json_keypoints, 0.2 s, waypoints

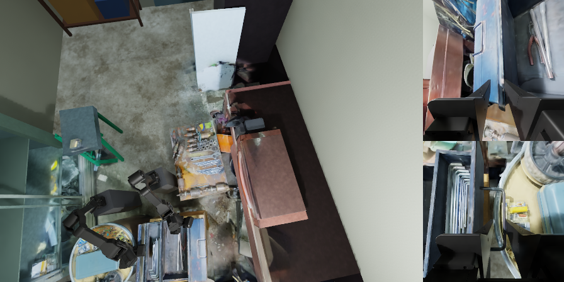R 390 -52 205, 37 -17 -91, -33 -94 4, 21. L 386 312 182, 65 31 -69, -29 -75 -60, 24. Camera 292 529 1458, -28 12 -95, 41 91 0
{"right": {"points": [345.6, -32.2, 315.0, 396.8, -33.0, 204.6, 383.1, -71.8, 206.2]}, "left": {"points": [308.1, 274.6, 265.3, 379.8, 295.1, 168.8, 392.4, 328.1, 195.3]}}

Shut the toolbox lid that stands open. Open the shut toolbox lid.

{"right": {"points": [356.0, 0.8, 334.6, 408.6, 2.1, 224.9, 395.4, -35.9, 225.5]}, "left": {"points": [310.8, 286.3, 288.9, 383.3, 305.6, 192.6, 396.2, 339.2, 219.6]}}
